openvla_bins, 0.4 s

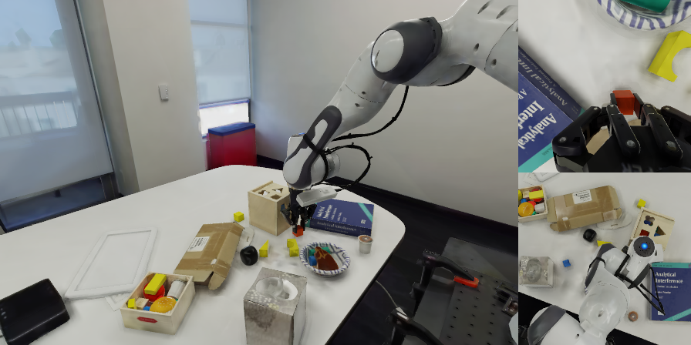R 143 201 1019, 3 93 36, -89 19 -41, 30. Camera 597, -3 -93 -36

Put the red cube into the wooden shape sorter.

125 87 114 129 116 124 0
